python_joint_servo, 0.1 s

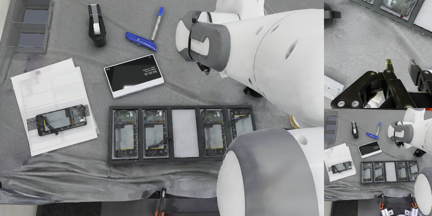R joints 12 15 -14 -125 2 139 -27, 554 -22 180, -3 -4 -100, -39 92 -3, 31. Camera 154 182 899, 35 -7 -93, -1 -100 7
arm.servo_j([0.207, 0.264, -0.237, -2.181, 0.036, 2.421, -0.476])
arm.gripper.move(0.031)

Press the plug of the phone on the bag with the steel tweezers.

arm.servo_j([0.127, 0.311, -0.236, -2.122, 0.038, 2.404, -0.710])
arm.gripper.move(0.032)
